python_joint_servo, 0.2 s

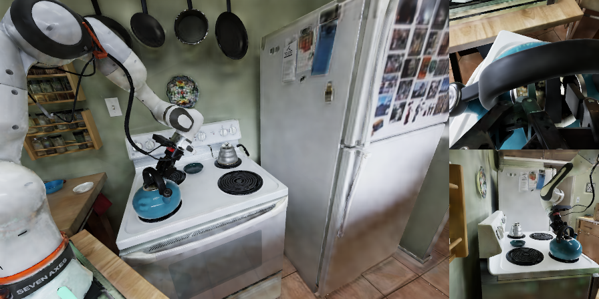R joints 6 17 -7 -121 16 96 10, 380 59 136, -66 25 -71, 35 94 1, 39. Camera 9 -543 502, 78 51 -37, 52 -85 -8
arm.servo_j([0.106, 0.304, -0.123, -2.106, 0.280, 1.674, 0.167])
arm.gripper.move(0.039)

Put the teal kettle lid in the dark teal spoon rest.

arm.servo_j([0.106, 0.316, -0.122, -2.092, 0.279, 1.666, 0.172])
arm.gripper.move(0.000)
